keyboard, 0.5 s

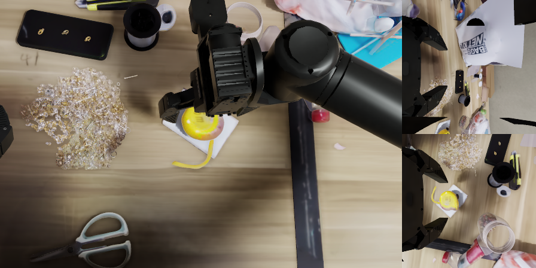R 122 806 229, -1 100 0, 99 1 15, 108. L -249 729 215, 9 55 83, 100 -1 -10, 108. Camera 861, 14 96 23, 99 -14 0

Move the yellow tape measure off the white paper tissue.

R> f19 s2 e2
